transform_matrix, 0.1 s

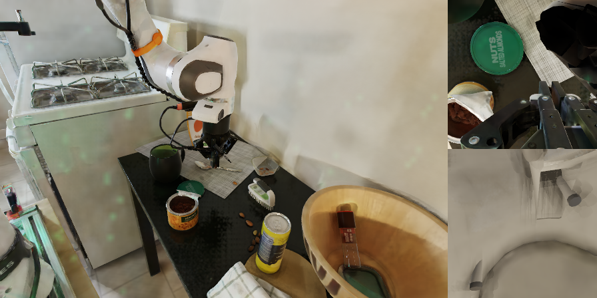R 511 6 112, -2 0 -100, 95 -32 -2, 9. Camera 124 -424 537, 59 60 -54, 73 -68 5
matrix: 0.319 0.948 -0.019 0.511 0.948 -0.319 0.003 0.006 -0.003 -0.019 -1.000 0.112; gripper: 0.009

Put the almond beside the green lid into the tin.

matrix: 0.263 0.965 -0.008 0.457 0.965 -0.263 0.005 -0.006 0.002 -0.009 -1.000 0.117; gripper: 0.000
